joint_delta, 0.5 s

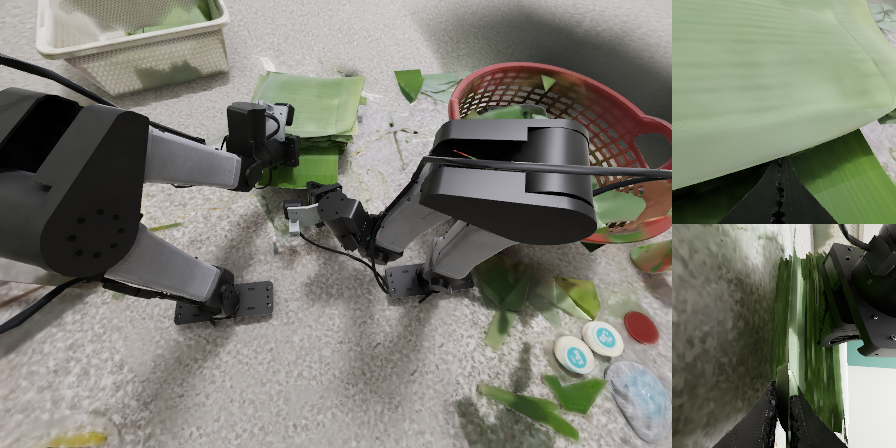R joints 63 98 14 61 36 -65, 242 24 74, 86 40 -31, 35 -3 94, 9. L joints -20 92 33 26 14 -8, 365 50 86, 67 -52 -53, -45 -85 26, 0. Camera -64 24 561, 38 -9 -92, -12 -99 5

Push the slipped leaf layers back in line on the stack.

R559468497434509532491 L500535501538513517500
